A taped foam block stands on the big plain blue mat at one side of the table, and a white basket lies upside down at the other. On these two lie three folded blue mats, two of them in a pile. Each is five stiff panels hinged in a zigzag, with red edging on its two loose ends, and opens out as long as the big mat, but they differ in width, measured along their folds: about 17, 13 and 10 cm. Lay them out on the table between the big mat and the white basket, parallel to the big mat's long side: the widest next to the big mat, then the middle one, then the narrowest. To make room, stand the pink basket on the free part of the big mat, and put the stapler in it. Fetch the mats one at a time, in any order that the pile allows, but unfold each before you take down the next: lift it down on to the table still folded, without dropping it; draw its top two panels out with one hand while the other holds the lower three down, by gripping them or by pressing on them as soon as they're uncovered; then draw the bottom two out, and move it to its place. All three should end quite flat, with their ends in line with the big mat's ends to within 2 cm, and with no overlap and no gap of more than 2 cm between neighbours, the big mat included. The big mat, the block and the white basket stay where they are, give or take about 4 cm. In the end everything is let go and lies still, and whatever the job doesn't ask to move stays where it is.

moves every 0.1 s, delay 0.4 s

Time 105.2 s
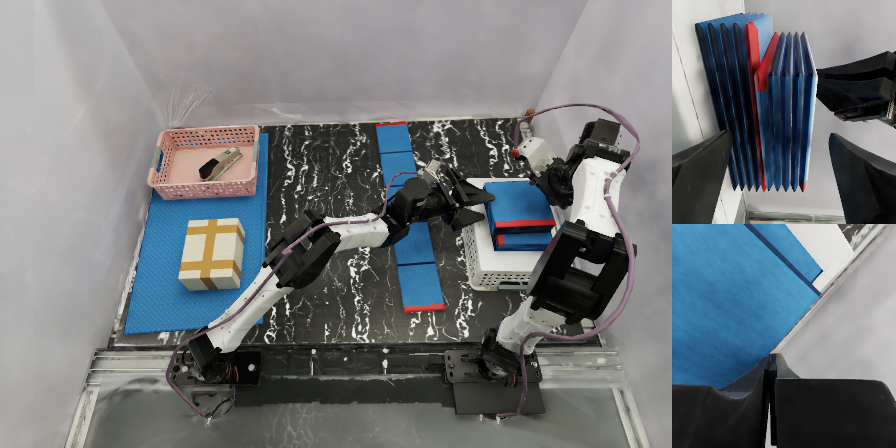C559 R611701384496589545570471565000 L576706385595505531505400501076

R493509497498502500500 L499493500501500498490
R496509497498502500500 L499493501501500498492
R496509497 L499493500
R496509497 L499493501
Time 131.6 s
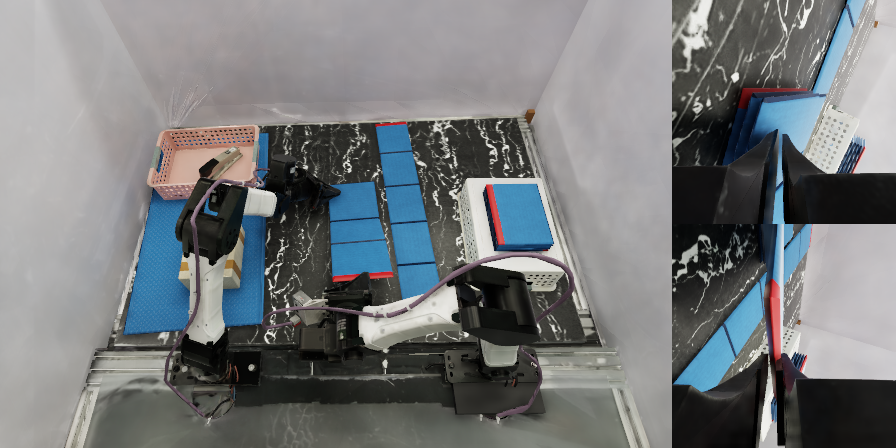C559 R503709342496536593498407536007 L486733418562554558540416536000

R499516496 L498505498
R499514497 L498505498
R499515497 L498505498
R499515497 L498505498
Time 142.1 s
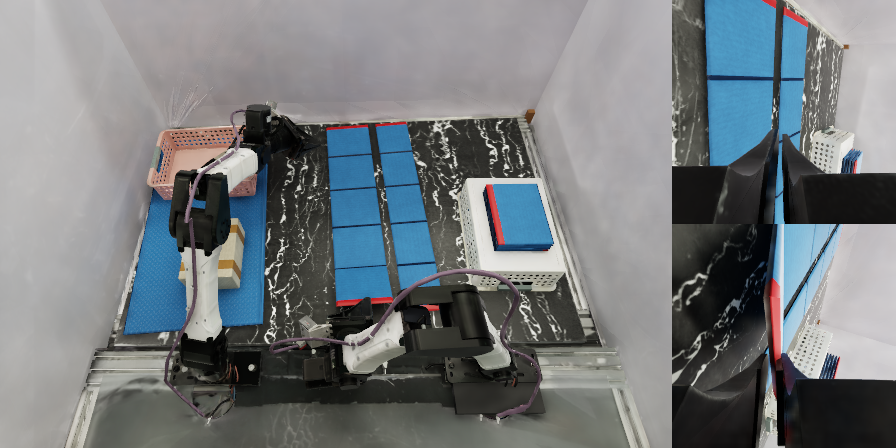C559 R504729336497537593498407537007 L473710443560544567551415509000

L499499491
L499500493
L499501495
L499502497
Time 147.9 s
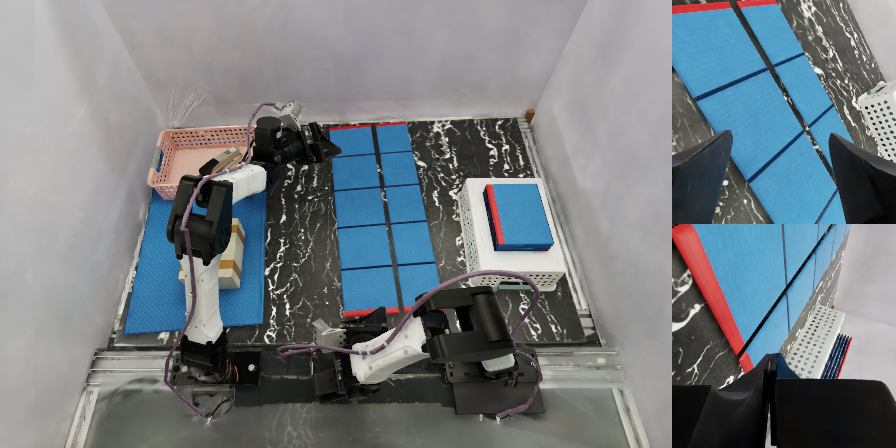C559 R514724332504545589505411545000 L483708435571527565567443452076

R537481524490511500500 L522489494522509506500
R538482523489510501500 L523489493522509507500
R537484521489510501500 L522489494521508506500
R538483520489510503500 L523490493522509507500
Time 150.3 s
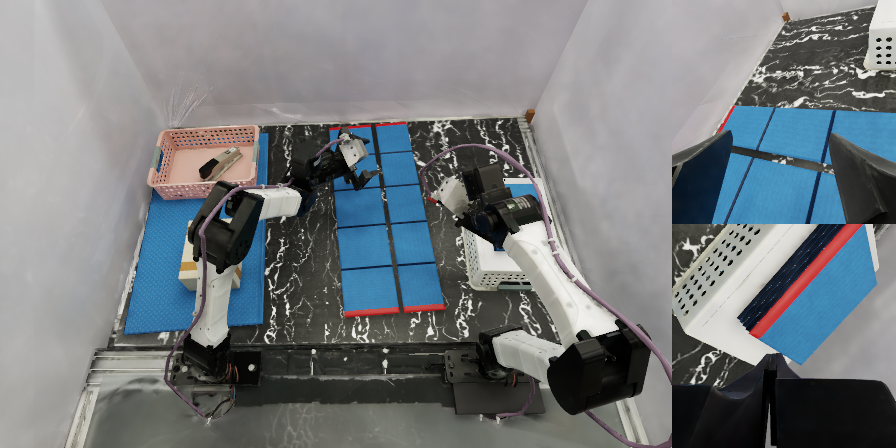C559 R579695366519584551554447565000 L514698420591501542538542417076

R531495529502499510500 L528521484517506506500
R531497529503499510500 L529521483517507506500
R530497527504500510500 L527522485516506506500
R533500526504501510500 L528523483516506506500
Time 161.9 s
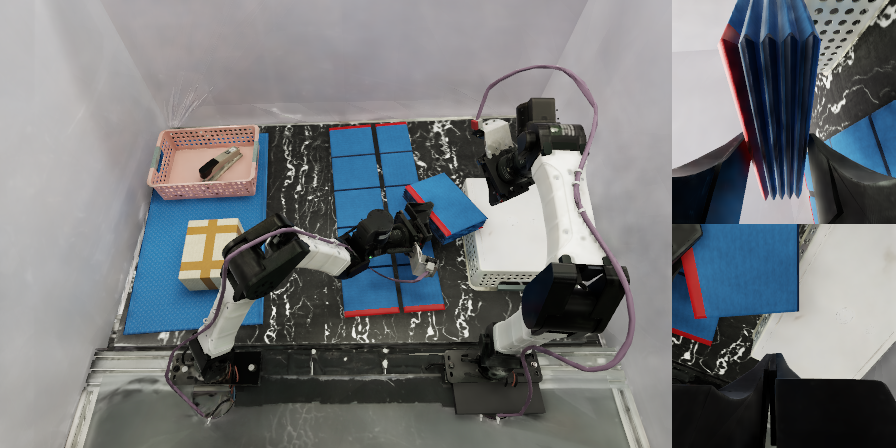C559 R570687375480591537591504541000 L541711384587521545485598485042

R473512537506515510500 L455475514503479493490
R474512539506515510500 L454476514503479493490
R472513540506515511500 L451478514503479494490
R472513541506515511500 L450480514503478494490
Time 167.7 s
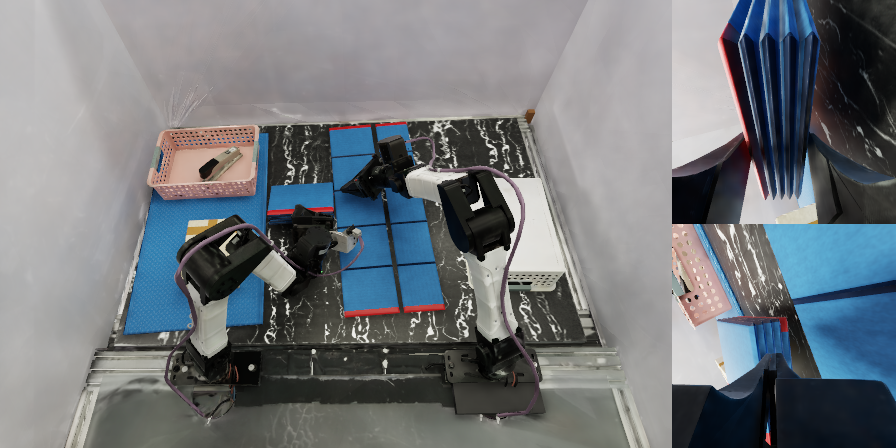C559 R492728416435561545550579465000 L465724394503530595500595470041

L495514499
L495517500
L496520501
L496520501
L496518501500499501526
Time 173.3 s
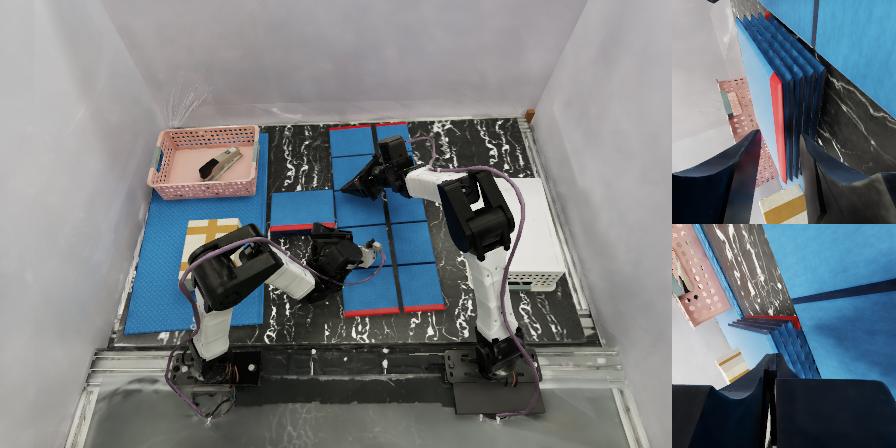C559 R492728416435562545550579465000 L476729385500539592501592461029

R509500488 L489499504501495500500
R507497490 L488500505501495500500
R503491498 L483500508500494500500
R502490499 L477500512500493500500
R502492498 L479494516502494502500
R502492497 L485489518503498504500
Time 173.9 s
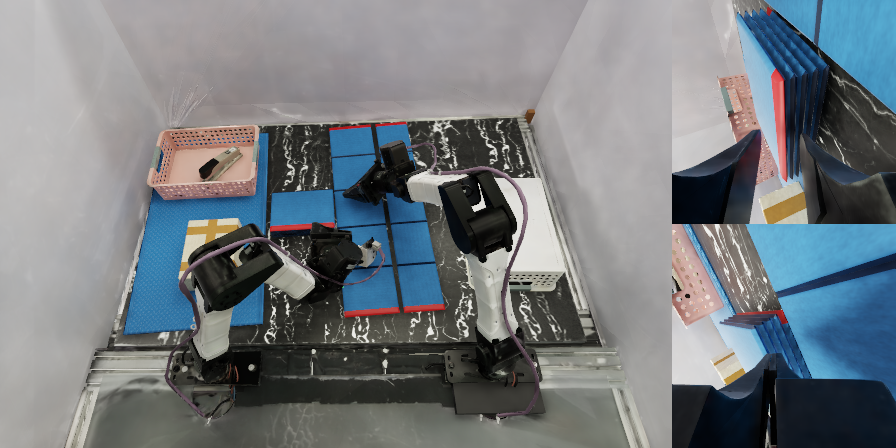C559 R494730413436563544550578462000 L475728385499538593501593462029

R502493497 L492477517501501503500
R502496498 L495467516498504502500
L496460517498504500500
R501504499 L498454517499504499500
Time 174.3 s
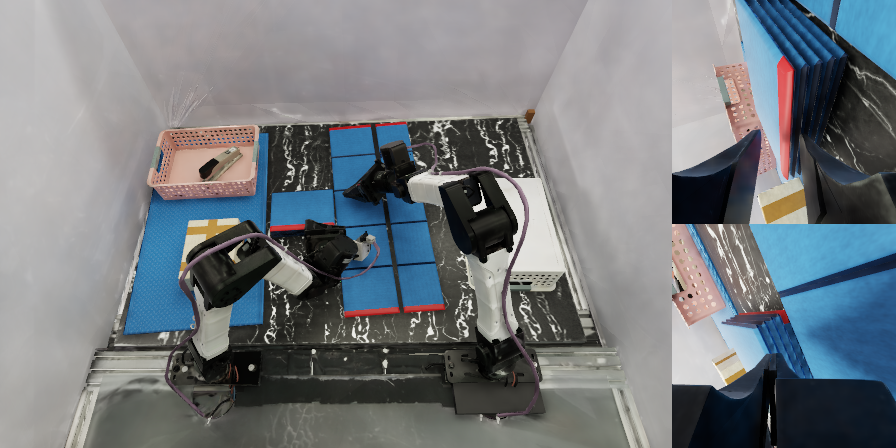C559 R494729413436562546550579464000 L470728388493537593503593463029

R501505499 L499459515500503499500
R501504499 L499481511498503501500
R500503500 L499498508497503502500
R500503500 L499505507498503502500
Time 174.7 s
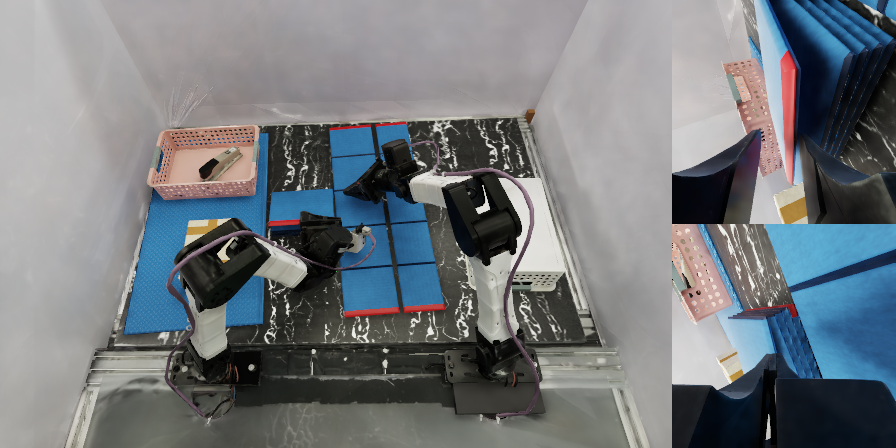C559 R494727413436560547549580465000 L468720392493537593502593463029

R500503500 L499506507498503501500
R500503500 L499509507499503501500
R500503500 L500509508
R500503500 L500508508
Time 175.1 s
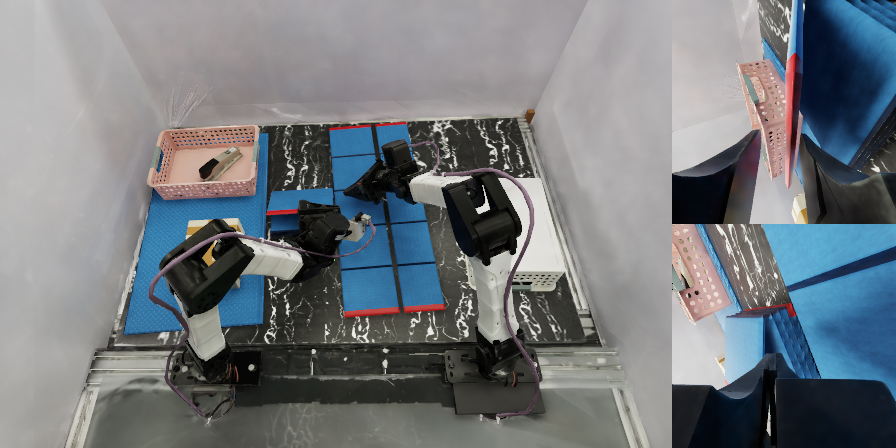C559 R494727413436561547549580465000 L468716394494537593502593463029

R500503500 L499508507
R500502500 L499505506500502500494
R500503500 L499502505500502500494
R500502500 L498502504499502500495
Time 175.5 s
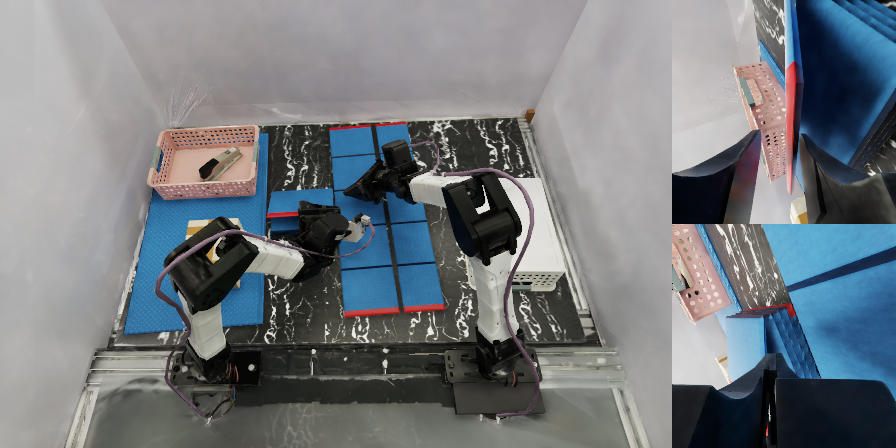C559 R494727413436561547549580465000 L468719395494538592501592462029

R500502500 L498501503
R500502500 L498501503
R500502500 L498500503
R500502500 L499500503500502501477
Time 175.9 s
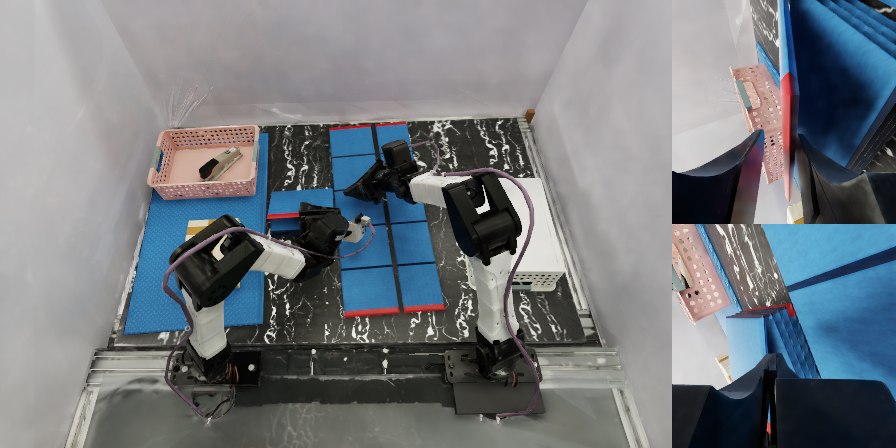C559 R494727413436561547549580465000 L468720396494538592502593462023

R500502500 L499500501500502501477
R500502500 L500500500500501500486
R500502500 L500500499500500500493
L500499500500500500493
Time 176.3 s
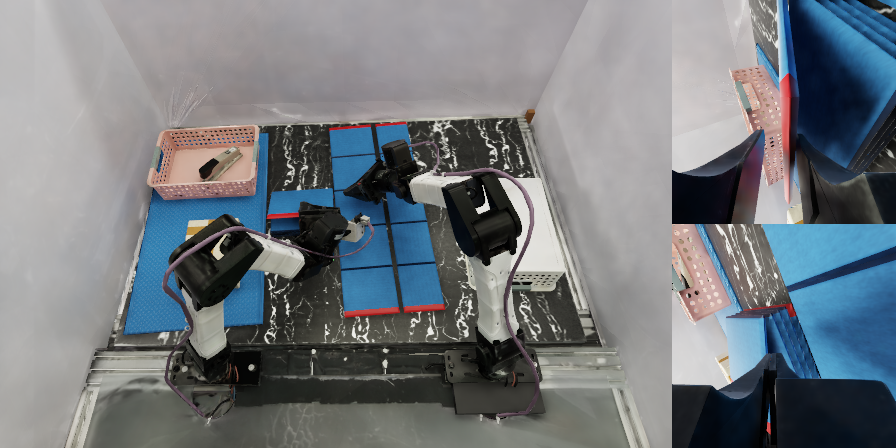C559 R494727413436561547549580465000 L468721397495539592501592461014

L500499500500500500493
hold
hold
hold
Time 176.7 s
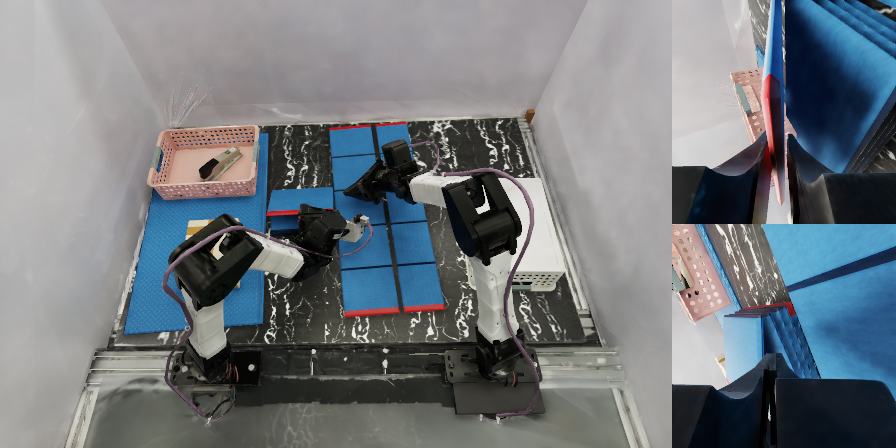C559 R494727413436561547549580465000 L468721397496539592501592461008

hold
R494500506500499500500 L498484498500498501493
R489500511500498500500 L497469497500496501493
R486499514 L496460496500495501493
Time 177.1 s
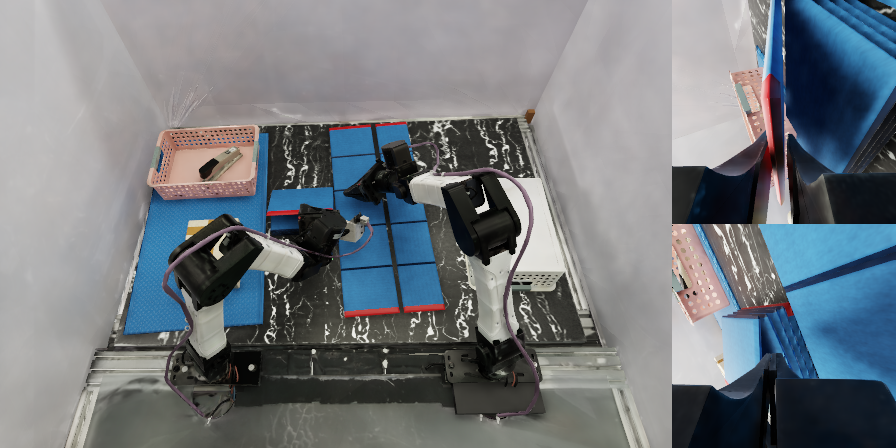C559 R494728413436561547549579464000 L468721397496539592501592461008

R482497510 L499449490501496500493
R480497504 L499447483502496500493
R478496500 L498454479501496500493
R470499496 L499463479501496501493
R467500495 L499472482501496500493
R468500496 L499478485501496500493
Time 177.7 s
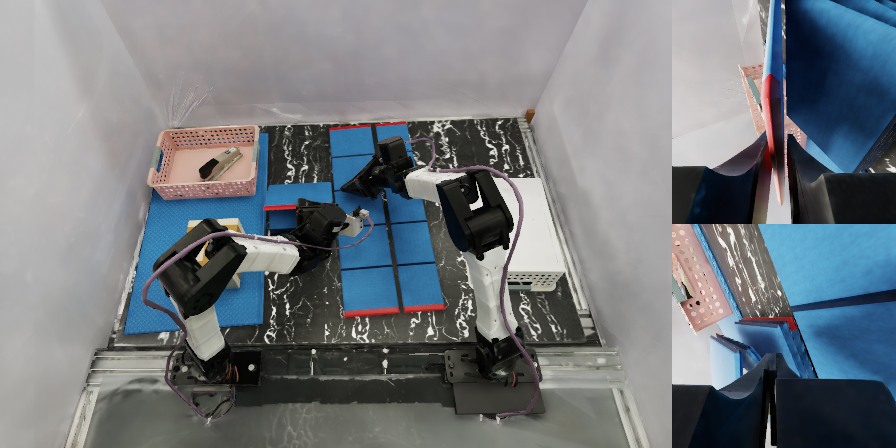C559 R492729418436561547549579464000 L467710395494540592501592460008

R476499497 L499482488501496500493
R485502496 L499485490501497500493
R491505496 L499487492
R493507495 L499488492
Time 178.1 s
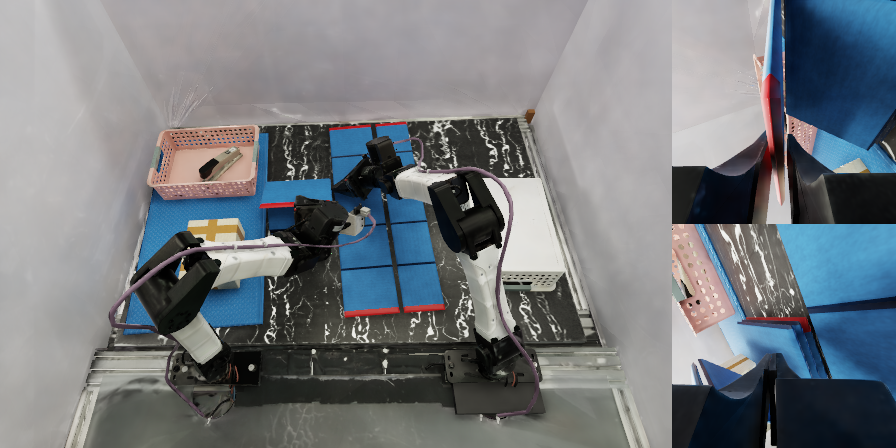C559 R483730417435561546550579465000 L468703390494539592501592461008

R492508494 L499488492
R492509493 L499489493
R494511492 L499491494
R495513491 L499492495
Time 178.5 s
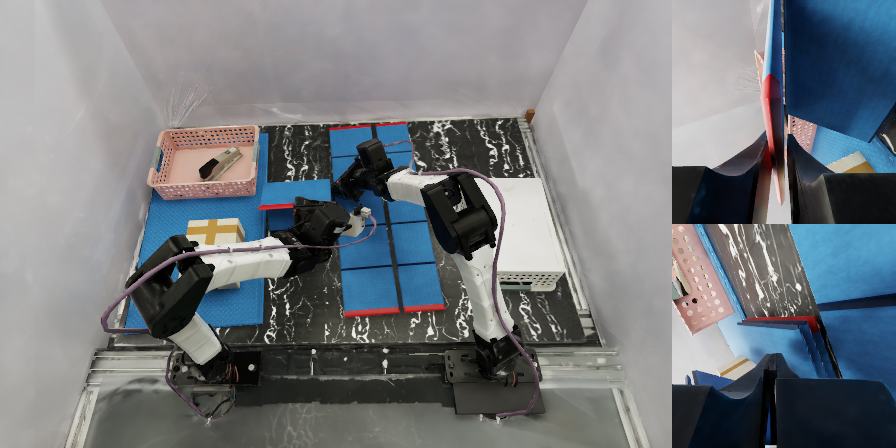C559 R481731416436562546550579464000 L468701388493540592501592460008

R496514491 L499492495
R496510493 L499493496
R495506494 L499494498
R496504494 L499496499
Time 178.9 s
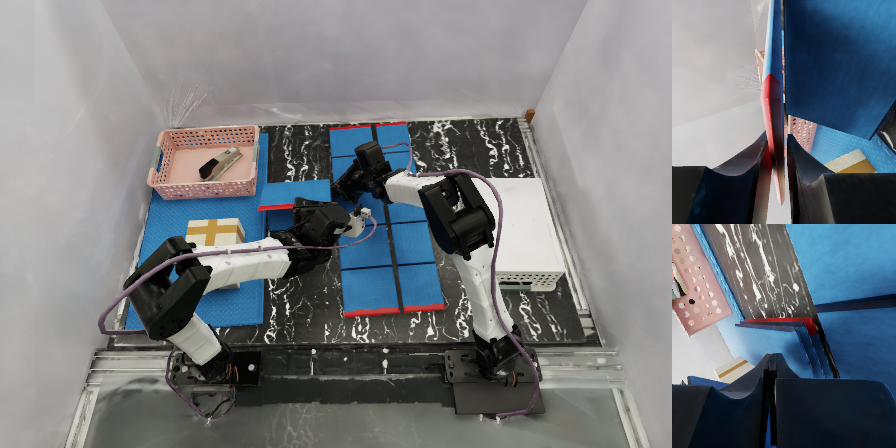C559 R480732416436561546550579464000 L468701388493539592502592461008

R496504494 L499497501
R496505493 L499497501
R496505494 L499498501
R497504494 L499498501
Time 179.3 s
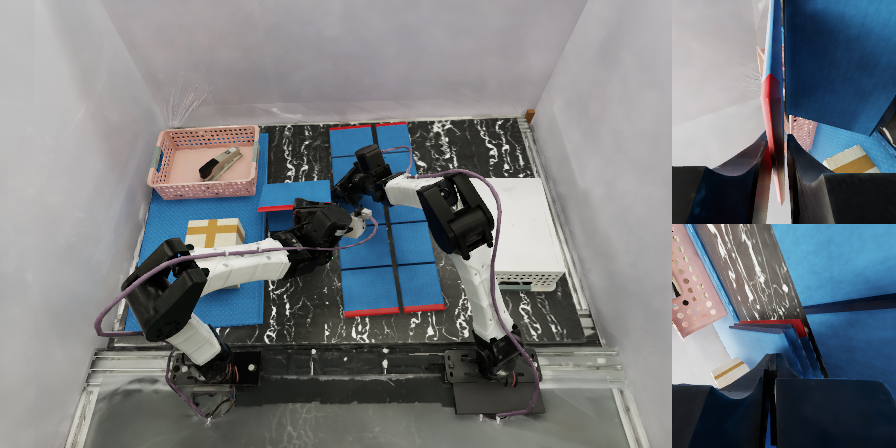C559 R480734415436561546550579464000 L468699386492539592501592460008

R499504495 L500498501
R501505496 L500498501
R502505497 L500498501
R502504497 L500498501
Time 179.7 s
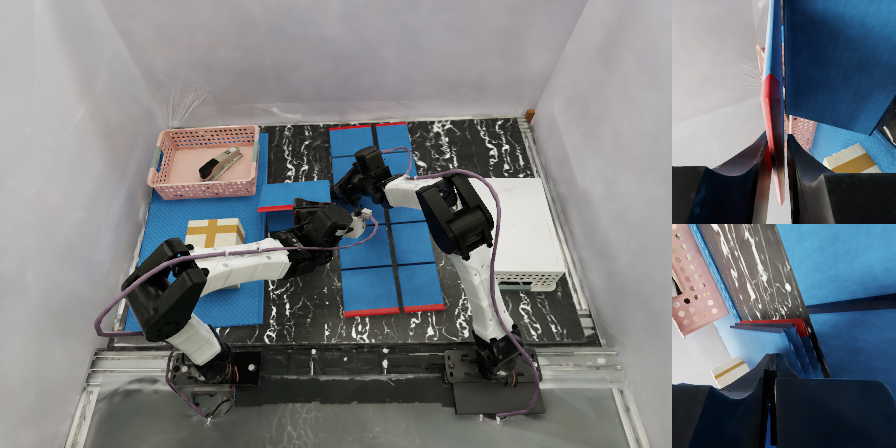C559 R479734415435560547549580466000 L468699386492539592501592461008

R502504497 L500498501
R502505497 L500498501
R502504497 L500498501
R502504497 L500498501
R502504497 L500498501
R502504497
R501504497
R502504497
R501504497
R502504497
R502504497
R501504497
R501504497
R501504497
R502504497 L501491487
R502504497 L502484474
R501504497 L503478463
R501504497 L502481455
R501504497 L502488453
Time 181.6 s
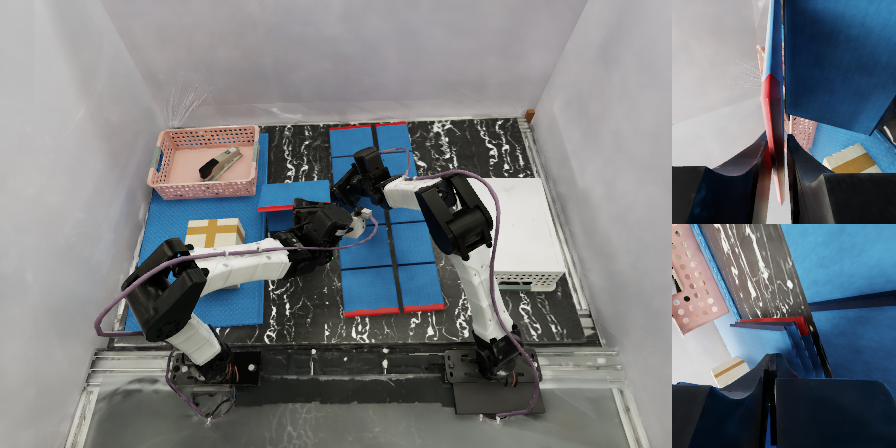C559 R478734415435559547549580466000 L468699386491539592501592461008

R501505497 L502496451497499499493
R502506497 L501502464496499499493
R502506497 L501508464496499499493
R501506497 L500513462496499498493
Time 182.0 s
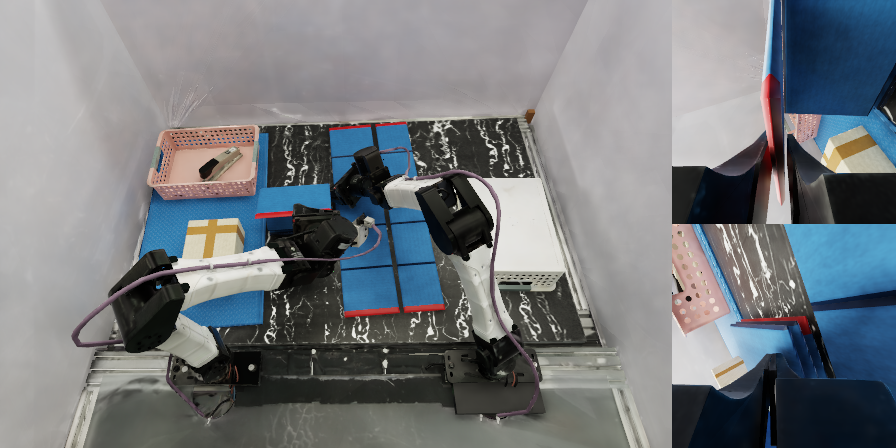C559 R478733415435559548549581466000 L469691375491536593501593464008

R501506497 L501517453496500499493
R501506497 L500516463496500500493
R501505498 L500522465496499500493
R501505498 L500529465497498500493
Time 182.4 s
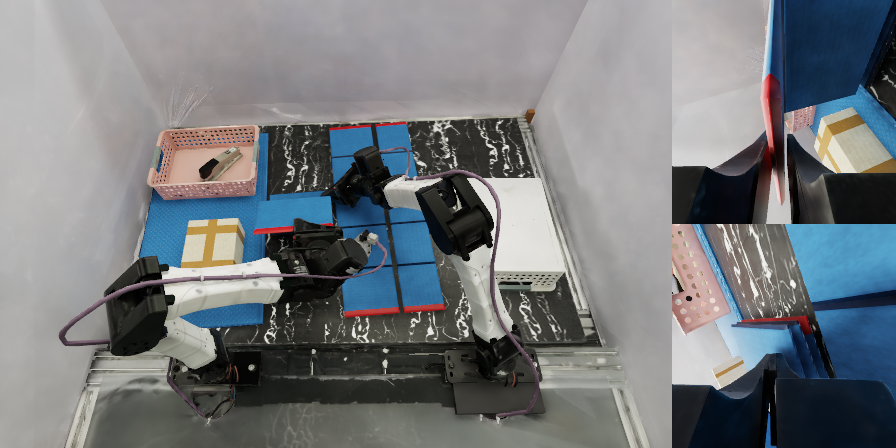C559 R478733415435559548549581466000 L470691364491536593501593464008

R501505498 L500536460497499502493
R501504498 L498531467497499502493
R501504499 L495532471497498502493
R501503499 L494535473498497502493
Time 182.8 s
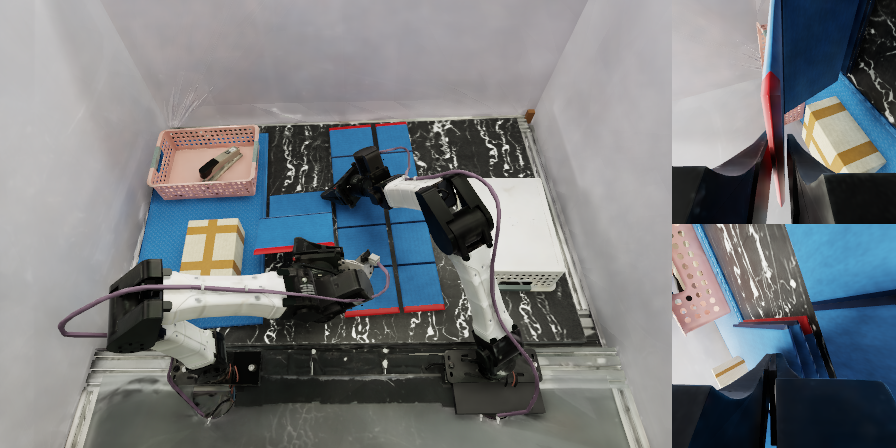C559 R478733414435559547549580466000 L471693353492537593503593463008

R501503499 L494539473498498504493
R501503499 L493537477497498503493
R501503500 L492536482496497503493
R501503500 L490535486495497504493
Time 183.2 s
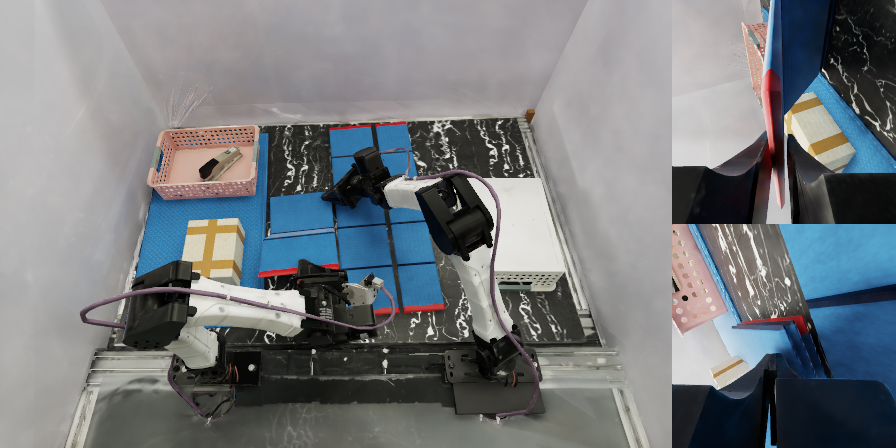C559 R478734414435560547549580465000 L473701345493537593503593463008

R501503500 L489536487495497504493
R501503500 L488535489495497504493
R501503500 L487534491495497504493
R501503500 L486533492495497504493
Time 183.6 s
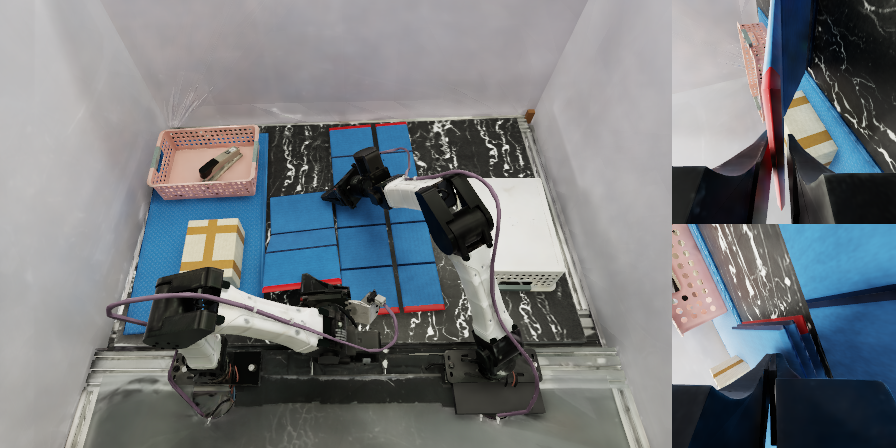C559 R478734414435560547549580465000 L474707340494535593504594465008

R500503500 L486532493494496504493
R500503500 L486531494494496505493
R500503500 L486530494495496505493
R500502500 L485527494496496505493
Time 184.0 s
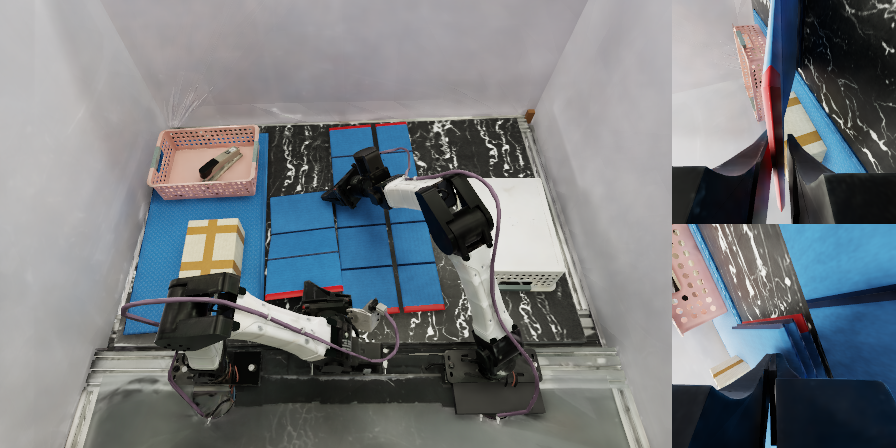C559 R478734414435560547549580466000 L475711338495535594504594465008

R500503500 L485523495496497505493
R500502500 L483519497497497505493
R500502500 L483517497497497505493
R500502500 L483516497497497505493
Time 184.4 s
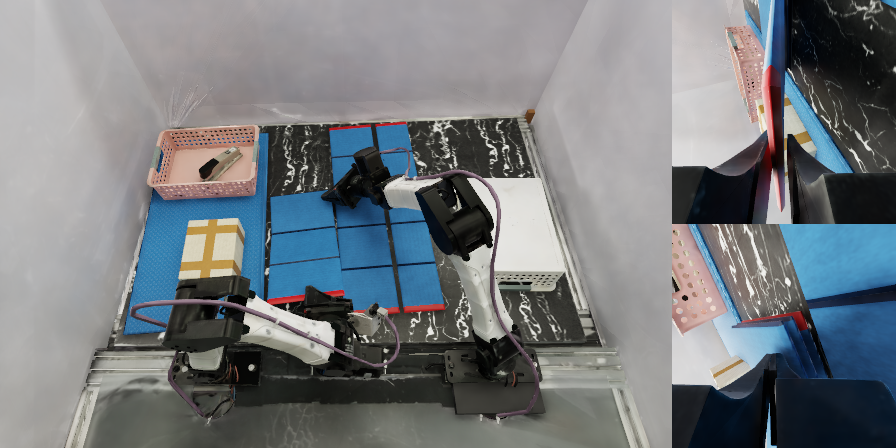C559 R478734414435560547549580466000 L475715337495537593504593463008

R500502500 L483515497497497506493
R500502500 L484514498497496506493
R500502500 L486510498497497505493
R500502500 L487506499497497505493
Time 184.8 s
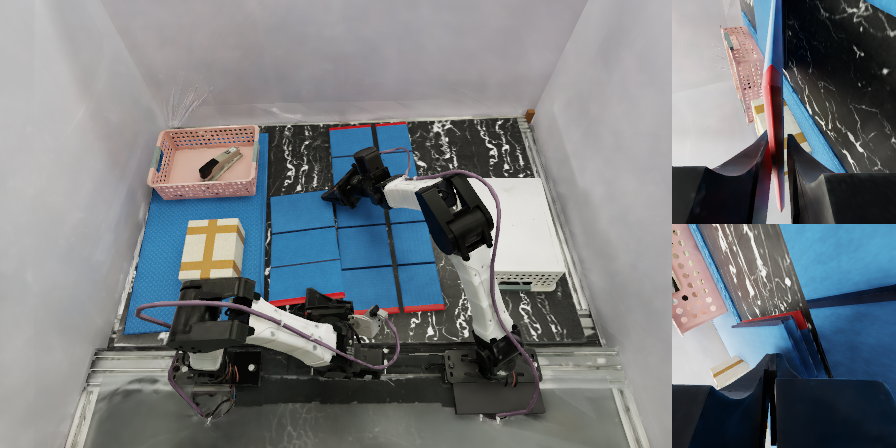C559 R478734414435560547549580466000 L475716336495537593505593463008

R501502500 L488503500497497504493
R501503501 L491500500498498504493
R502502501 L493499500499498504493
R502502502 L495499501499499503493
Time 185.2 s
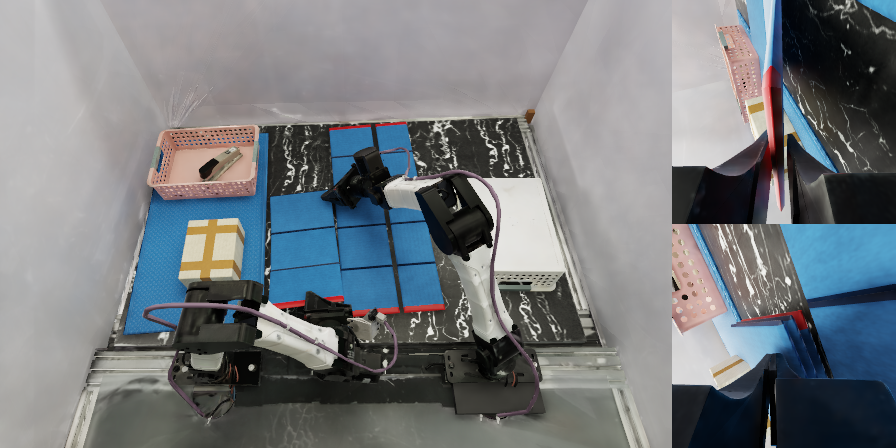C559 R478734414435560546549580466000 L474720336494538592504593462008

R502503502 L497499501
R502503502 L498499501
R503502502
R503503503 L500498501
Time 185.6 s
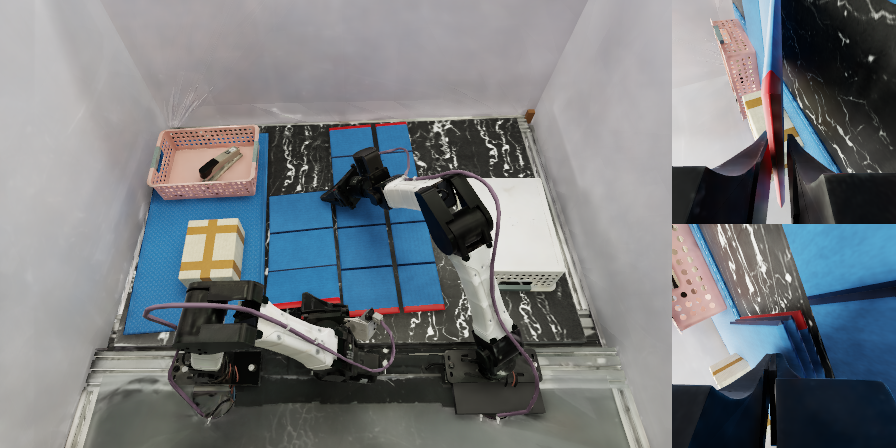C559 R478734413434560546549580466000 L472720335492539592504592462008

R503503503 L501498501
R503503503 L501498501
R503503502 L501498501
R503503502 L501498501
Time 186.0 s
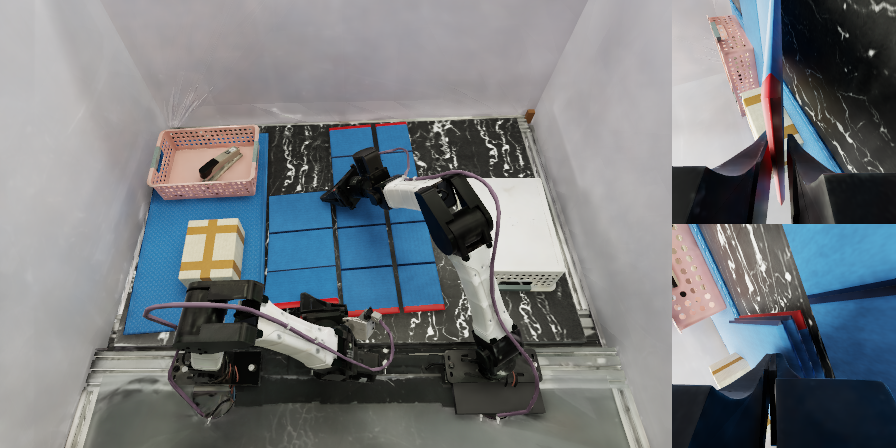C559 R478734413434560546550580466000 L471721335491540591503592460008

R502502502 L501498501
R503502502 L501498501
R502502502 L501498501
R502502502
R502502502 L501498501
R505488502500500500500
R507473501
R509458501
R517451492501500502500
R525444489504500505500
R530437488509500509500 L502499500
R521435497512500511500 L502499499
R511432496516499514500 L502489503
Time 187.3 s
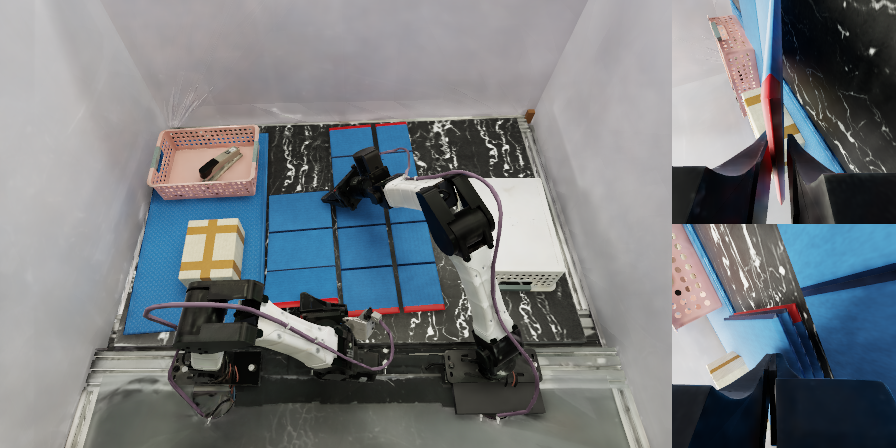C559 R480734410437565542553576462000 L471720336490540591501592460008

R502431490519497517500 L502478508
R501434479519497518500 L502469512
R495433491520497518500 L502472511
R488434494522499519500 L503471511
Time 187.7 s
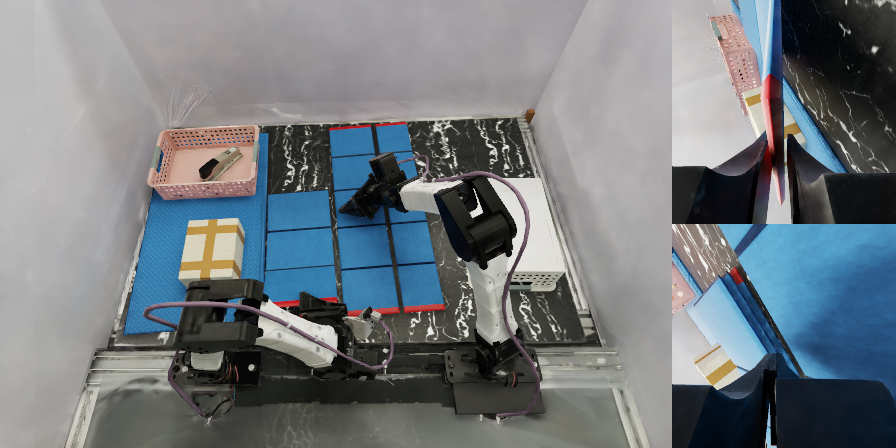C559 R492733402441571540555571455000 L471720336490540591501592460008

R482438493522501519500 L504470512501503501493
R483446482520502518500 L505465514501503500493
R481444492519502517500 L507470511501503498493
R472447500520504517500 L509479506501502498493
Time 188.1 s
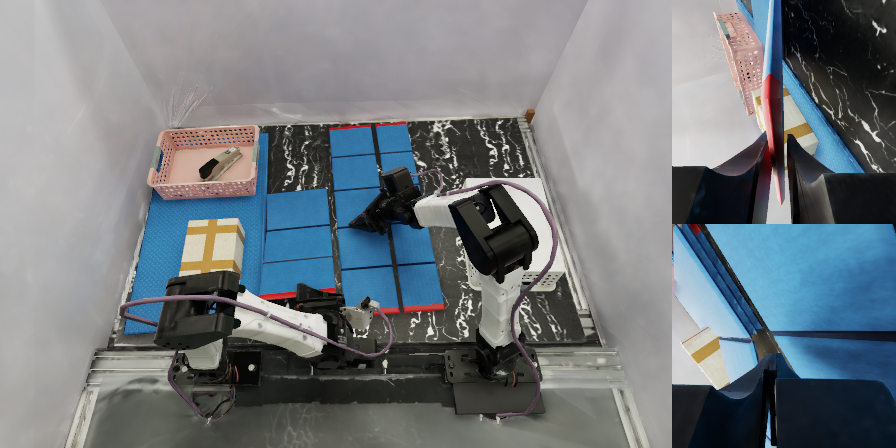C559 R498733390440569540554572456000 L470713339490540591503592460008

R467453505520506516500 L511490502501502499493
R464464498518507514500 L512494500
R468460503516506515500 L512495500501502497493
R463460518515508514500 L511495500501501497493
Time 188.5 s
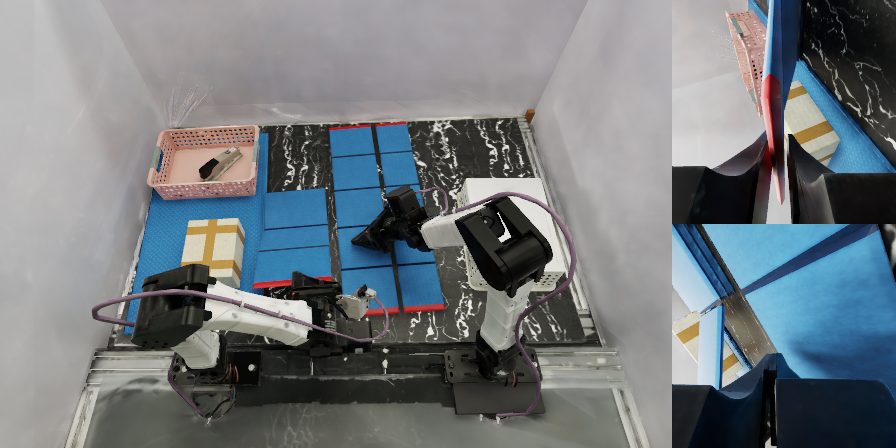C559 R498734378439568541552573456000 L468706343490540591501592460008

R461466528513509513500 L510497500501501497493
R460468529512508512500 L508498500501501497493
R462474530509505510500 L505500500
R470479529507504508500 L503502500
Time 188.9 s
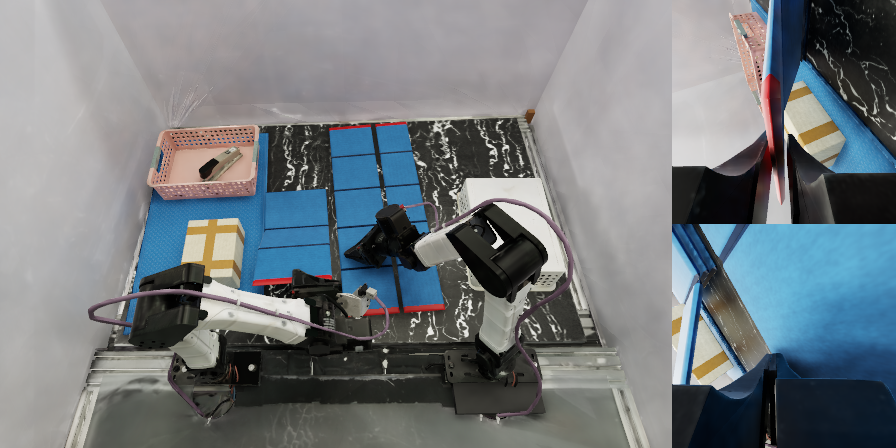C559 R494738371441567545552574457000 L469705343491540591500591460008

R476480530506504508500 L502502500
R480481527506504507500 L501502500
R483482523505503507500
R486484520505503506500
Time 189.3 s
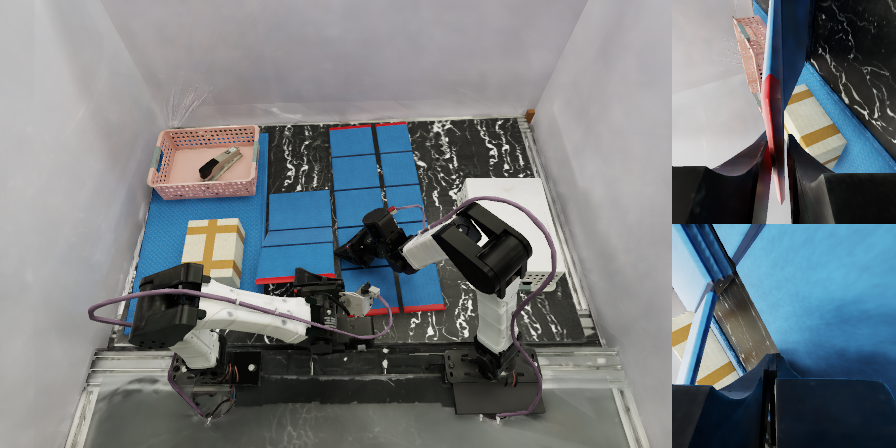C559 R486740374442565548550576458000 L470704343491540591501592460008

R487487519504503505500
R489490518504502504500
R490492517504502504500
R491494515503502503500
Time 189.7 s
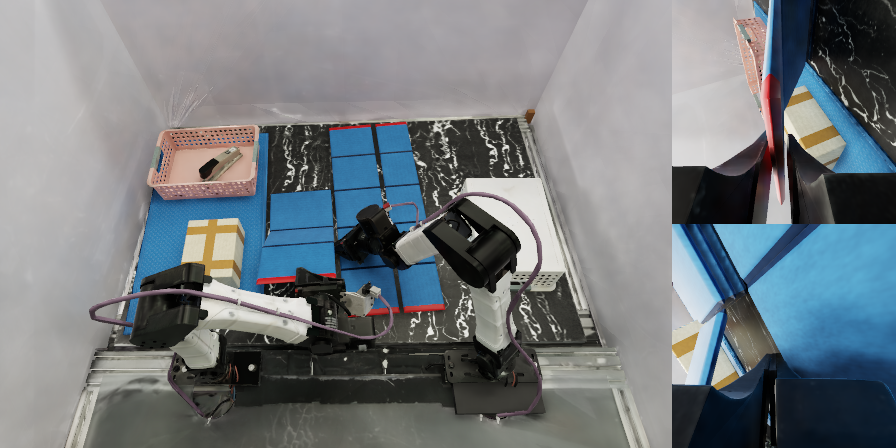C559 R483740378442564550549577458000 L471704343492539592502592461008

R493494513503502503500
R495494512502502502500
R496494510
R496494510
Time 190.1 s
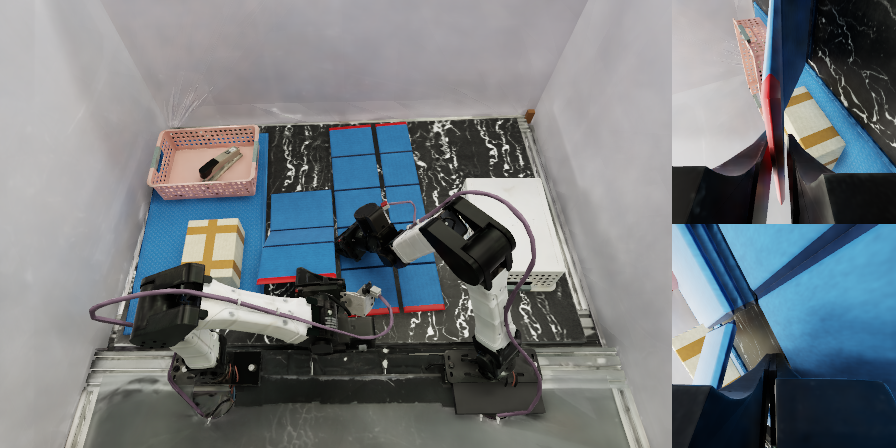C559 R482740380441563551547578458000 L471704343492539592502592461008

R496494509
R496494510
R496494510
R496494510
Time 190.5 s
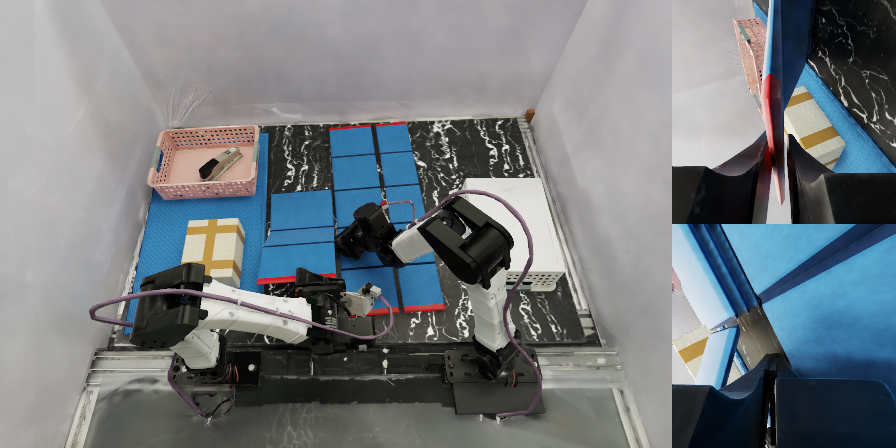C559 R482740380441562551547578459000 L471704343492539592502592461008

R495494525
R494493540
R493493537
R496491542
R498489544
R498489542
R499486547503502501500 L501508496
R500482549503502501500 L502516492
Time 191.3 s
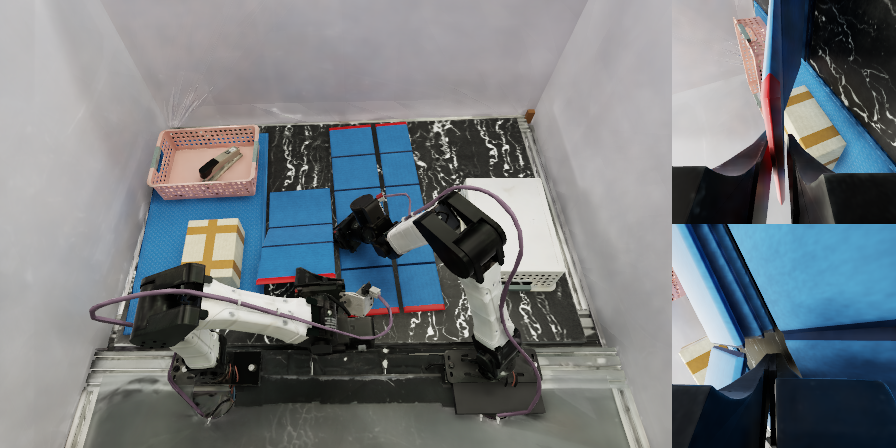C559 R479740387440562551547578459000 L470704343492539592501592461008

R499478558504502502500 L502524489
R501478551504503502500 L502522490
R500477551505503503500 L502523489
R499475552506503503500 L502523490
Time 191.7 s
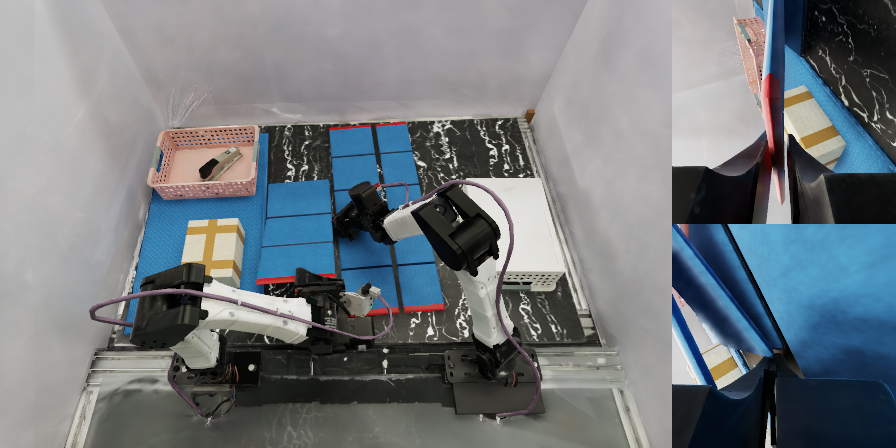C559 R478740396440564548548577458000 L470705343492539592502592461008

R497473562507503504500 L501527488
R498473553507503504500 L501523490
R499474555508503505500 L501521492
R500475559509503506500 L501520493
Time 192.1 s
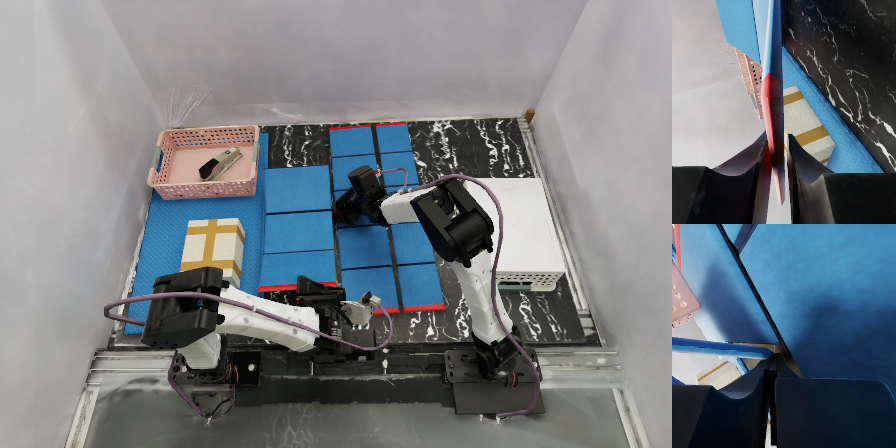C559 R478740406441566547549575456000 L471711340492539592501592461008

R498475564510503506500 L500521496
R498475566511502508500 L499524497
R498475563511502508500 L500525496
R498475557511501509500 L499523497
